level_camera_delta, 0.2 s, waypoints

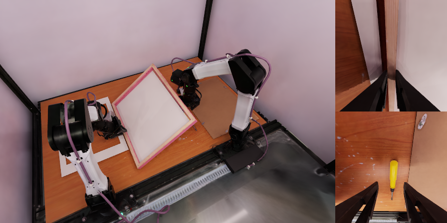R 103 725 633, 0 100 -1, 93 0 37, 49. L -224 759 519, 50 81 31, 73 -59 36, 15. Camera 782, 0 76 65, 100 0 0

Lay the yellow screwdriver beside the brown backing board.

R502502499499500500499 L500499501499499499485
